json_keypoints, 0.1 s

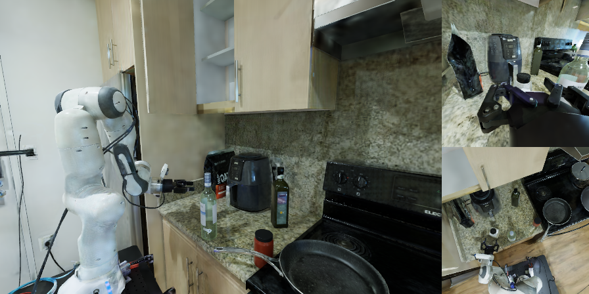R 461 142 193, 90 -43 -10, -43 -90 0, 88. Camera -39 -740 550, 61 78 -14, 79 -62 -2
{"arm": {"points": [353.0, 194.1, 204.9, 484.0, 190.8, 193.7, 437.2, 93.7, 193.3]}}

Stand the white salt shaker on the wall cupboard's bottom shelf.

{"arm": {"points": [353.7, 192.8, 203.4, 484.7, 189.7, 191.4, 438.2, 92.6, 191.8]}}
